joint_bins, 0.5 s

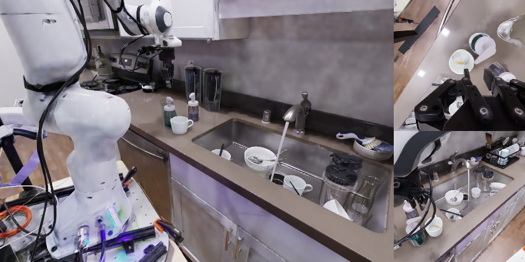R joints 35 -5 3 -123 -2 120 85, 420 323 245, 3 0 -100, 70 71 2, 31. Camera -22 -492 468, 53 71 -46, 80 -60 -1

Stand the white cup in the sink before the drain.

121 120 129 90 125 165 175 105
